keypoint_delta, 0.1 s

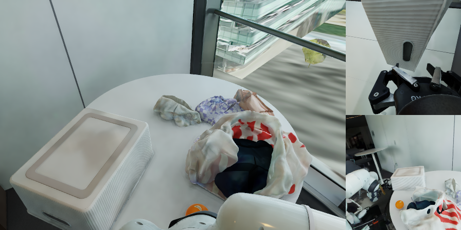R -358 684 279, -22 -19 96, 9 97 21, 88. Camera 706, 0 64 77, 100 0 0

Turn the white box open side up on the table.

R511495527497502500497502500
